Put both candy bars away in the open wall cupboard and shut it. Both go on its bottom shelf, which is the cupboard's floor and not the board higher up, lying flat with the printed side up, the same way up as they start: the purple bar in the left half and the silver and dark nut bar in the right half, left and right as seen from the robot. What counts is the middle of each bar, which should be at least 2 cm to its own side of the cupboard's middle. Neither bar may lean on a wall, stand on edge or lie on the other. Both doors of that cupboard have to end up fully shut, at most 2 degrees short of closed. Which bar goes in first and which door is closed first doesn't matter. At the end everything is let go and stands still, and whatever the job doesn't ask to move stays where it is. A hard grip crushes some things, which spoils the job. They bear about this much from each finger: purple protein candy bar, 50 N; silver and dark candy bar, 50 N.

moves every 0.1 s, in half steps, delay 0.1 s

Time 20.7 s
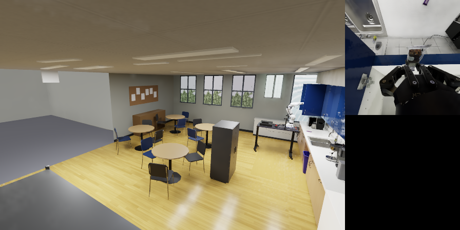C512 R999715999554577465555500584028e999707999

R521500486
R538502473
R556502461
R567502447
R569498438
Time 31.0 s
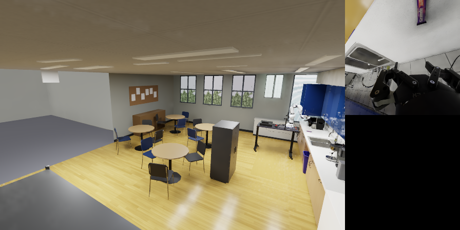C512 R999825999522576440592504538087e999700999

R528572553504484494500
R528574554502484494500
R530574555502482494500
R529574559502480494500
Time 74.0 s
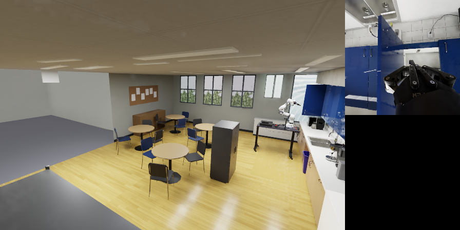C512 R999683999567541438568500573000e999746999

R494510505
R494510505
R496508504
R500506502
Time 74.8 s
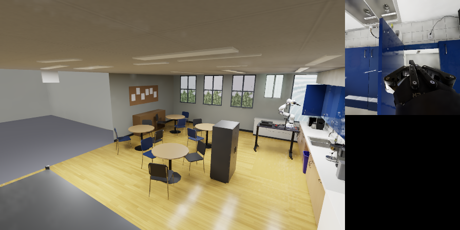C512 R999685999566542438568500573000e999747999

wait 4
R502496498
R502496498
R502496498
R502496498
R502496498
hold
hold
hold
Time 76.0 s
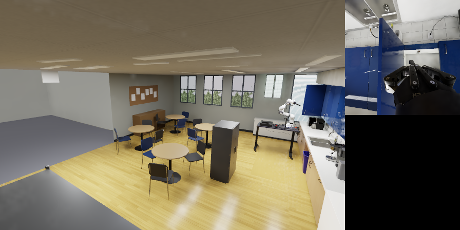C512 R999685999566542438568500573000e999747999

hold
R490500479
R477500460502496500500
R467500439502494500500
R458496422502490500500
R453492410502488500500
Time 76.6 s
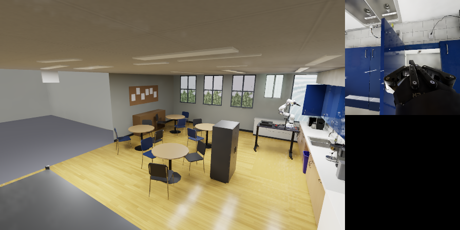C512 R999686999566542438568500573000e999747999

R450490403502488502500
R448490403502488504500
R456492424503490506500
R458492430503490506500
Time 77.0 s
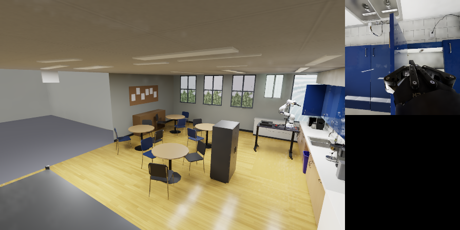C512 R999686999570539441565499576000e999745999

R457492434503490506500
R452492424503492506500
R449492413503494506500
R450492405503494506500
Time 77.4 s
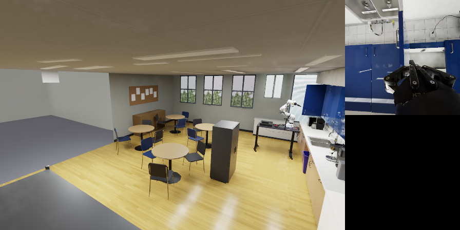C512 R999686999572539443562499578000e999742999

R462492425503494506500
R470490427503496506500
R474488430503498508500
R496490433503498508500
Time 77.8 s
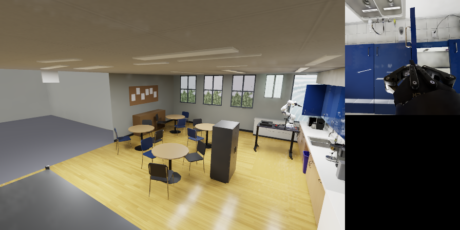C512 R999686999574539445560499580000e999739999

R517490435503498508500
R540490449503498508500
R551492462501500508500
R552490482501502506500
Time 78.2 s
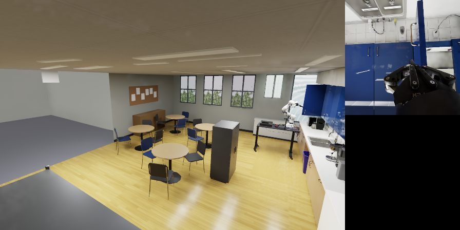C512 R999686999574540446559499581000e999737999

R548492498501502506500
R544498522
R539500539
R535500557
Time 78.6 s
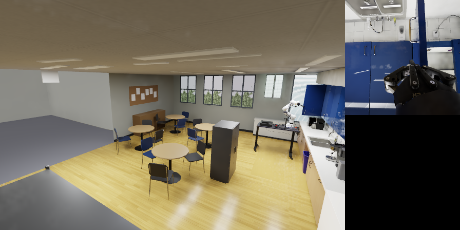C512 R999685999574541447559501581000e999735999

R536502569
R544502578
R549502582
R555504583502496494500e490512573
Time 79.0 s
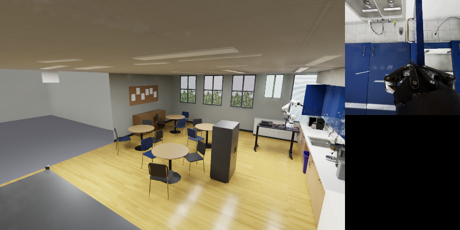C512 R999685999571544445561502580000e999735999

R557504581502494494500e490516569
R562504579503494492500
R564504578503494492500
R566502576503494492500
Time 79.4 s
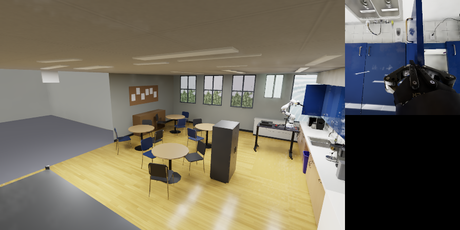C512 R999685999571544445560502580000e999736999

R568502574503492492500
R570502572503492492500
R570502570503494492500
R571504568503494492500
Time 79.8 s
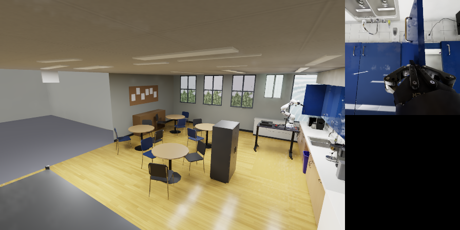C512 R999685999572544446559502581000e999738999

R573504568503494492500
R573504566503494492500
R573504564503494492500
R573504560502494494500
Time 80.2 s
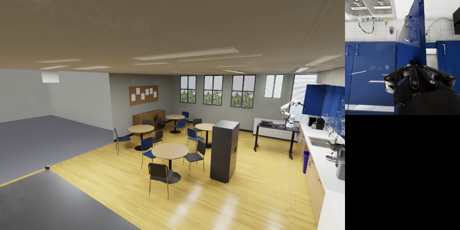C512 R999685999573544447558503581000e999739999

R575504559504494494500e507504537
R576502555504496494500
R576502553504496494500
R576502549504496494500
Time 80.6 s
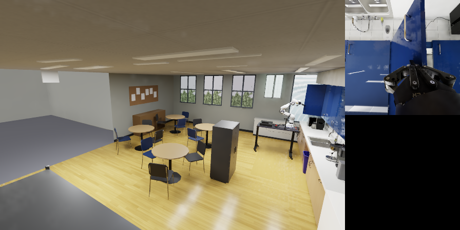C512 R999685999574543448557503582000e999740999

R576502547504496494500
R577502543505496492500
R577502541504496494500
R579502537504498494500
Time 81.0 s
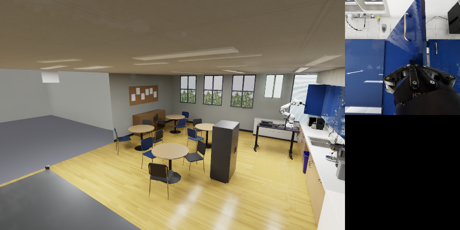C512 R999685999574543449556503583000e999739999

R579502535504498494500
R580502531506500495500
R582502525506500497500
R583500519506500497500
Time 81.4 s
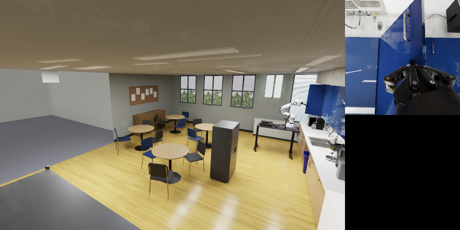C512 R999685999575542449555503584000e999738999

R585500515506500497500
R585500511506500497500
R586500509506500497500
R586498507506500497500
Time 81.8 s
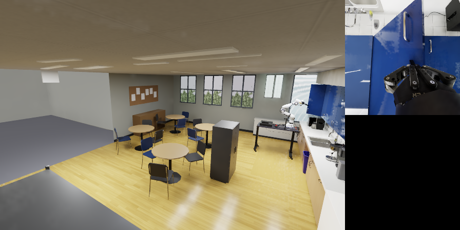C512 R999685999575542449555503584000e999734999

R588498505506500497500
R588496501508500497500
R588496499508500497500
R591494496506500497500
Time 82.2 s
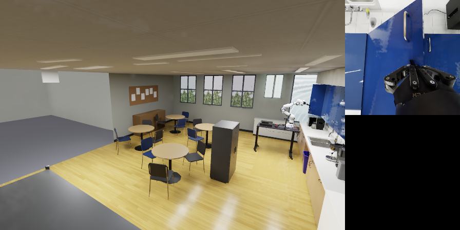C512 R999686999575542449555503583000e999729999

R591494494506498497500
R593494492506498497500
R593494490508498497500
R594490486508498497500
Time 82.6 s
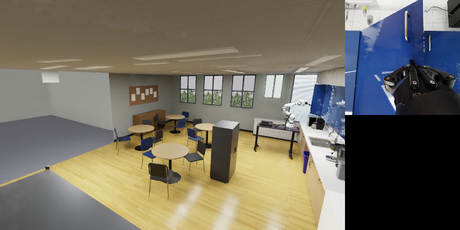C512 R999686999575542448556504583000e999724999

R592488484506498497500
R592482480506498497500
R592482476506498497500
R593480472508498497500
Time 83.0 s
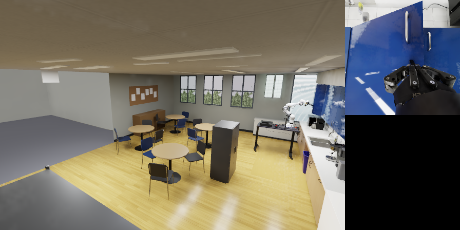C512 R999687999575542449555504583000e999718999

R593480470508500497500
R593480466506500497500
R591480464506500497500
R585480463506500497500
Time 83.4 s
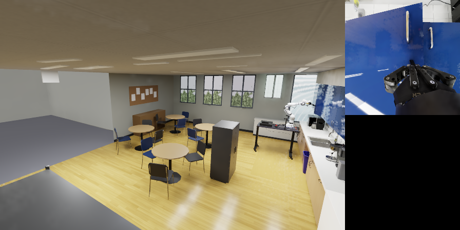C512 R999688999575542449555503583000e999712999

R579480463506500497500
R559478471506500497500
R550480474506500497500
R544480476506498497500
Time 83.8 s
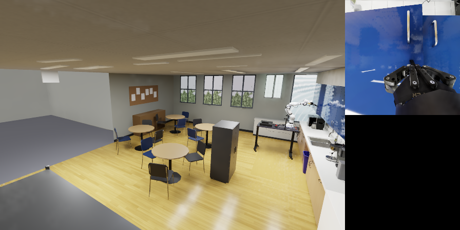C512 R999688999575542449555504583000e999707999

R534480481506498495500
R534480481506498495500
R532482481506498495500
R528482482506498497500
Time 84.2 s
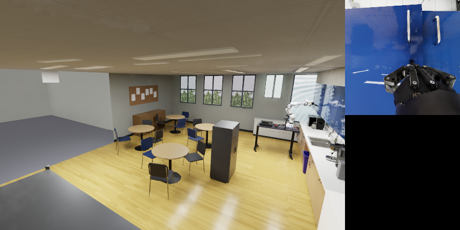C512 R999687999575542449555503583000e999706999

R528482482506498497500
R528482482504498496500
R525484484504498496500
R525484484504498496500
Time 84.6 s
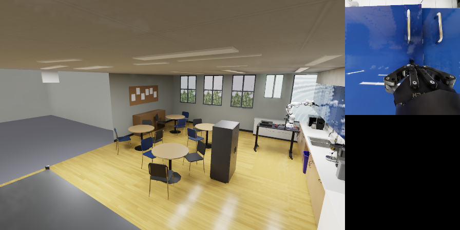C512 R999687999575542449555503583000e999705999

R523484486504498496500
R523484488506498497500
R519484490506498497500
R515484491504498496500
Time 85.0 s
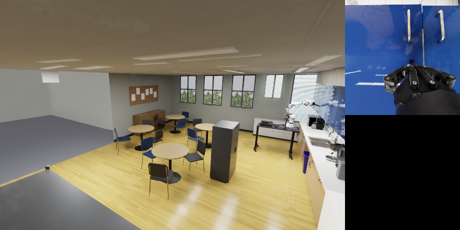C512 R999687999575542449555503583000e999704999

R513484491
R511486493
R511488493
R508492495
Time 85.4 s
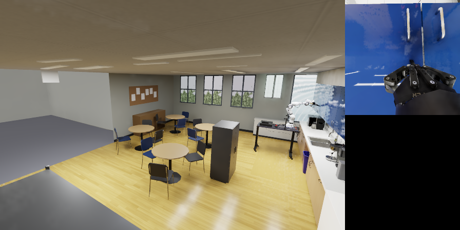C512 R999686999575542450555501583000e999704999

R508494495
R508494495
R492494505500500502540
R477494516500500502540
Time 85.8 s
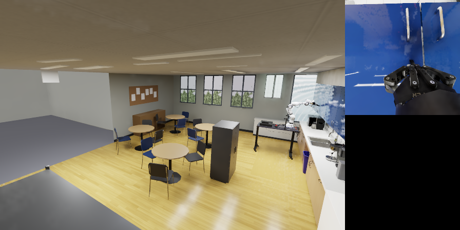C512 R999686999576542450555500583002e999704999

R458494527500500502540
R443500539500500502540
R445506537500500504540
R442516541501500506540
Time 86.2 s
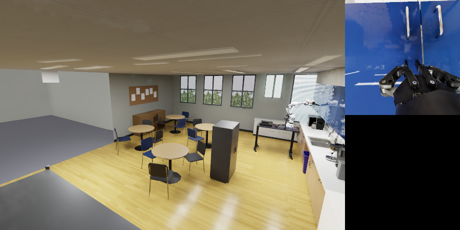C512 R999683999577540450555499584035e999705999

R442522541501500506540
R445526537499500506539
R451526534499502506530
R455526532499502508521
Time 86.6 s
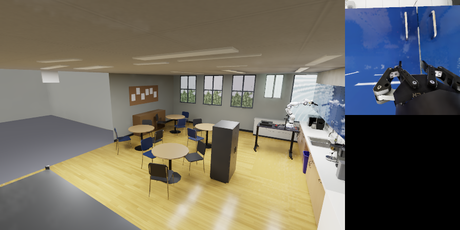C512 R999682999578540451554498584071e999707999

R459526529499502508513
R460526527497502508500
R460524525497502508500
R460526525497502508500
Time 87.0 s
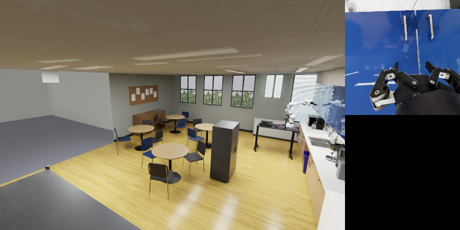C512 R999682999578540452554497584088e999708999

R460524525497504510500
R466524521497504510500
R470524518497504510500
R475524514497504508500
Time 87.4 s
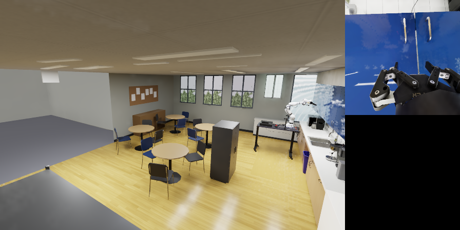C512 R999682999578540452554497584088e999709999

R477526512497504508500
R477524510497504508500
R479524510497504508500
R481520510498502506500
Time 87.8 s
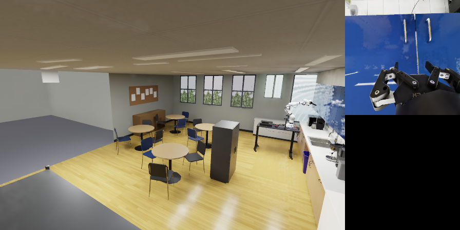C512 R999683999577541451554498584088e999710999

R485512509
R492508505
R496502502
hold
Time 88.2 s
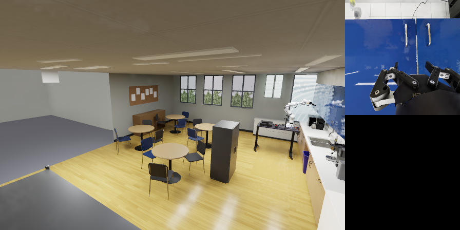C512 R999685999576542450554501584088e999711999

R504498498
R504498496
R504498496
R504498496
R504498496
R504498496
R504498496
R504498496
R504496498
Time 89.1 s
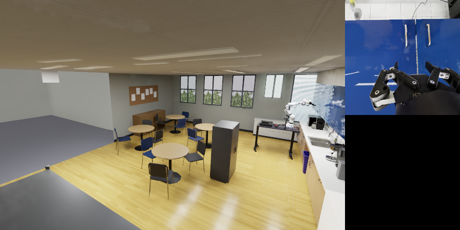C512 R999686999576542450555500584088e999711999

R502494498
R502494498
R502494498
R502494498
R502496498
R502496498
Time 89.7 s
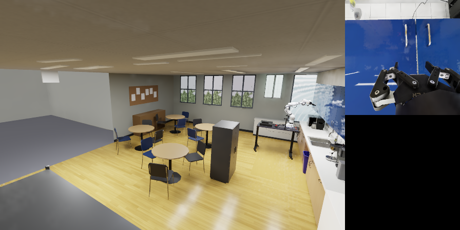C512 R999685999576542450555500584088e999711999

hold
hold
hold
hold
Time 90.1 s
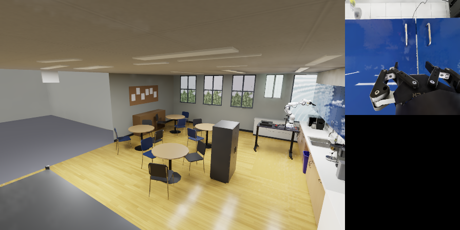C512 R999685999576542450555500584088e999711999

hold
hold
hold
hold
